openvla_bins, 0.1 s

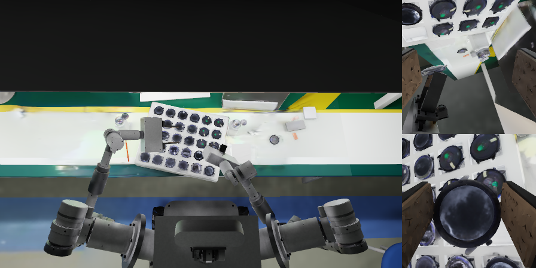R 64 70 1260, -17 -32 93, 87 40 30, 47. L -118 3 1239, 81 0 58, -2 -100 2, 64. Camera 1369, 2 -32 -95

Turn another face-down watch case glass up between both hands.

123 137 133 125 142 117 114 126 128 128 128 128 128 208
